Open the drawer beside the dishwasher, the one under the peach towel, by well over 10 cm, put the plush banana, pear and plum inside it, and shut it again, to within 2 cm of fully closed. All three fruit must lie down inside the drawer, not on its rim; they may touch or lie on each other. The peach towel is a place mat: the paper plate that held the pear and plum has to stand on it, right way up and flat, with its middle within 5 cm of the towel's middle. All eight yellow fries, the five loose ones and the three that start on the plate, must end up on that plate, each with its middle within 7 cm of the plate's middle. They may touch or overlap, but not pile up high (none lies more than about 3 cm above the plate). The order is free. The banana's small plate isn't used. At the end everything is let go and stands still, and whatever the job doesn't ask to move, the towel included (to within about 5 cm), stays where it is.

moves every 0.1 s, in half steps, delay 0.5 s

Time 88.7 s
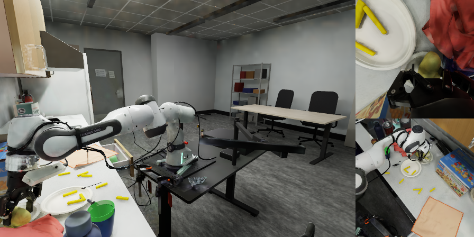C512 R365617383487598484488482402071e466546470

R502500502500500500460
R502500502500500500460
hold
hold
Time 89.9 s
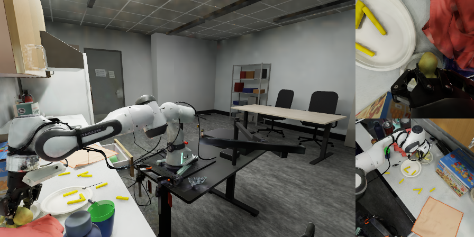C512 R365617384487598484487482402047e466545470

R555436573
R563460585
R565472587
R559476583
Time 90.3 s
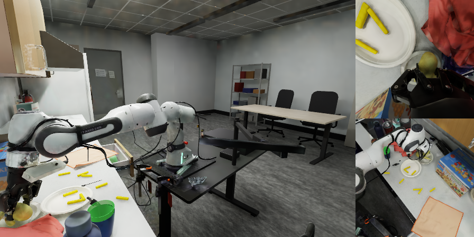C512 R364612385485598484487482403047e468543470

R545478565
R533476552
R523476542
R518474534
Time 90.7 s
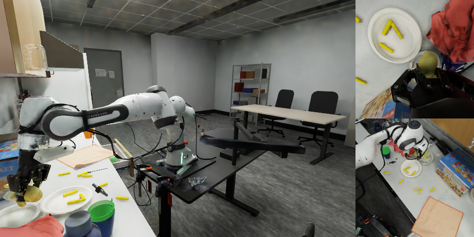C512 R370602393486598485487483402047e480533469

R512472526496498502490
R508470518496498504490
R506470512494498504490
R504470508494496504490
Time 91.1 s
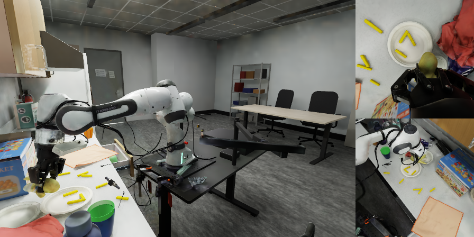C512 R378601405488598486486484402047e492527469

R502470506494496504490
R500468506494498504490
R496468502494498504490
R494470496494498504490
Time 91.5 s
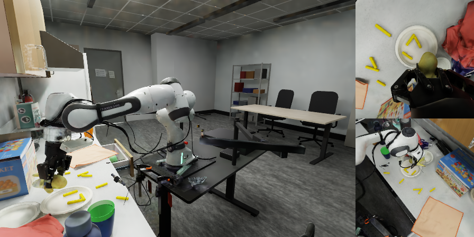C512 R381601410488598487486485402047e496524470

R492470492494498504490
R490472488496496504490
R488472488496496504490
R486470486496496504490
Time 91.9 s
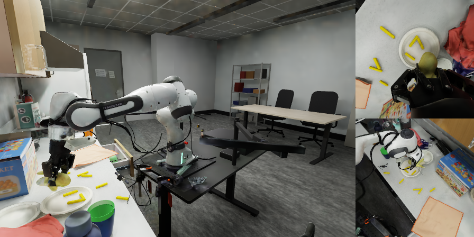C512 R383601412488598486486485402047e499523471

R488474486
R492480488
R494488490
R496496494
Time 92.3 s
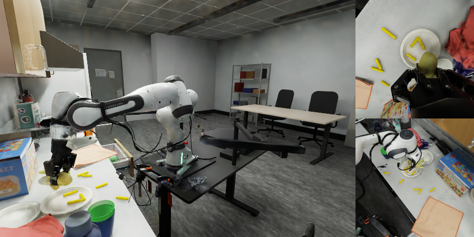C512 R383600413488598486486485402047e500522471

R496502496
R494506500
R494506500
R496506500
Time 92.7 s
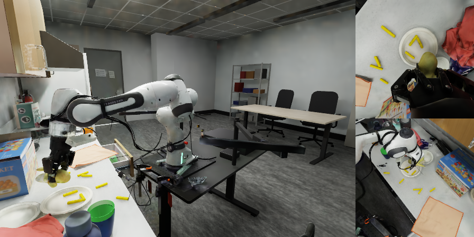C512 R383597412487598484488482402047e499520472

R498508500
R500508500
R500506500
hold
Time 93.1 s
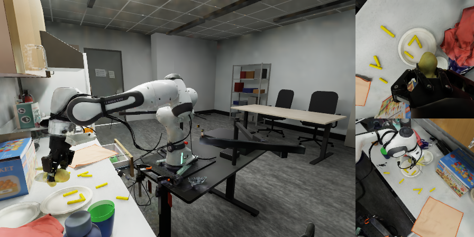C512 R382596411486598484488482402047e499520472

hold
hold
hold
hold
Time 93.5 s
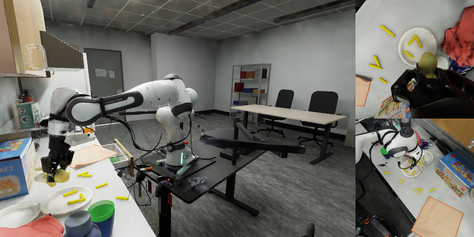C512 R382597411487598484488482402047e499520472

hold
hold
R500498502e500500500
R498500508500498500490e500500500
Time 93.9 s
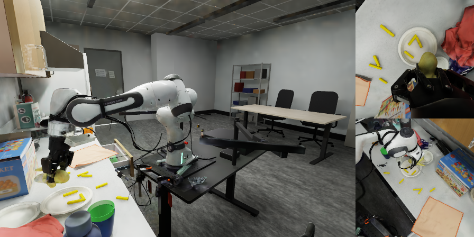C512 R382597411486598484488483402047e499521472

R492502520502496502490e500500500
R486504534506490502490e500500500
R481508552508486504490e502502500
R477510568512480506490e504502500
R477512584514478506490e508502500
R475514596516474506490e508502500
R475514606518470506490e510502500
R475514616520466506490e510502500
R474512626522464506490e510502500
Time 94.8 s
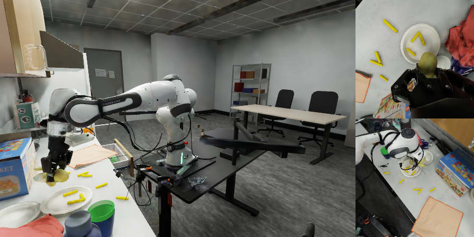C512 R379598415486598486493485401047e498521472

R476512634522462506490e512502498
R478510642524460504490e512502498
R480508648524456504490e512502498
R484506654526454502490e512502498
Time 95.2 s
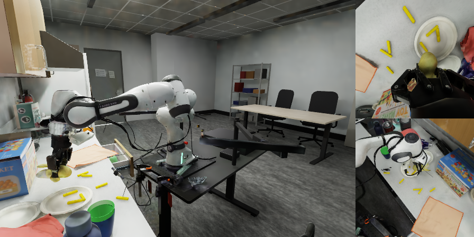C512 R374600429484598493508494401046e497521471

R488504658526454502490e514502498
R494502660526452500490e514504498
R500498662526452498490e514504498
R504496664526450496490e514504498
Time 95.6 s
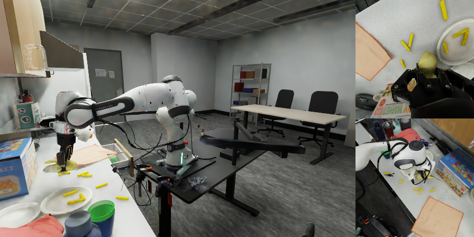C512 R370602446484599500525504403046e497522471

R510494666526450494490e514504498
R516494664526450494490e514502498
R522492662526450492490e516502498
R528490658524450490490e516502498
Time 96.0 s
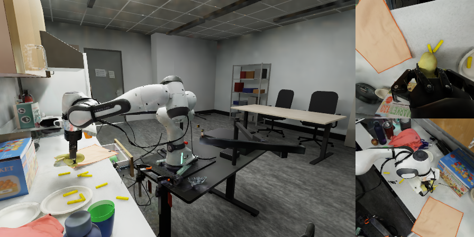C512 R367603468484598509547515413046e496523471

R534488654522452488490e516504498
R540486651522452486490e516504498
R544486645520454486490e516502498
R546486639518454486490e516502498
